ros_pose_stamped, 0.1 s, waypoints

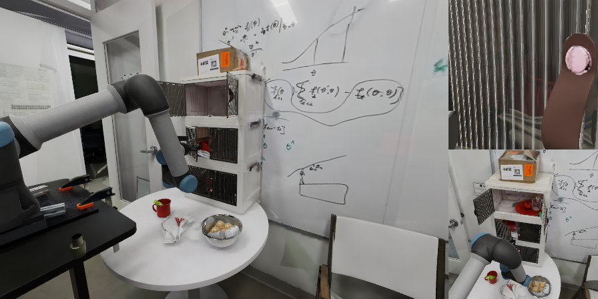R 765 101 410, 94 33 -1, 33 -94 -1, 85. Camera -22 -668 609, 81 55 -20, 56 -83 0
pose: {position: {x: 0.7645, y: 0.1014, z: 0.4095}, orientation: {x: -0.701, y: -0.118, z: -0.693, w: 0.121}}
gripper: {position: 0.0848}

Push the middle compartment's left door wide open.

pose: {position: {x: 0.7367, y: 0.1170, z: 0.4153}, orientation: {x: -0.698, y: -0.108, z: -0.699, w: 0.107}}
gripper: {position: 0.0846}
